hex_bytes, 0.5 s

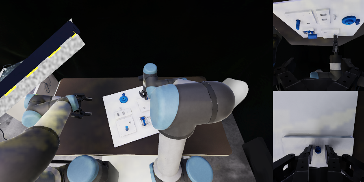R 70 887 568, 0 100 0, 95 0 31, 24. L -267 734 409, 90 42 13, -15 0 99, 85. Camera 934, -1 82 57, 100 1 0

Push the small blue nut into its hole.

7F9802808800800800FEF800800800800800800009
